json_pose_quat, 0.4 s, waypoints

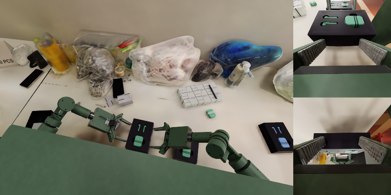R 329 27 75, 2 76 -65, -100 2 0, 85. L 332 159 74, -1 -77 -64, -100 2 -1, 85. Base. Head 12 58. Camera 116 12 828, 52 11 -85, 20 -98 0
{"right": {"position": [0.329, 0.027, 0.075], "rotation": [0.300, -0.634, 0.649, 0.294], "gripper": 0.085}, "left": {"position": [0.332, 0.159, 0.074], "rotation": [0.300, 0.633, -0.649, 0.297], "gripper": 0.085}, "base": [0.000, 0.000, 0.000], "head": [0.209, 1.012]}

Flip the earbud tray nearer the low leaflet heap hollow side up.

{"right": {"position": [0.324, 0.029, 0.086], "rotation": [0.224, -0.576, 0.681, 0.393]}, "left": {"position": [0.327, 0.158, 0.086], "rotation": [0.397, 0.665, -0.596, 0.212]}, "base": [0.000, 0.000, -0.001], "head": [0.207, 1.011]}
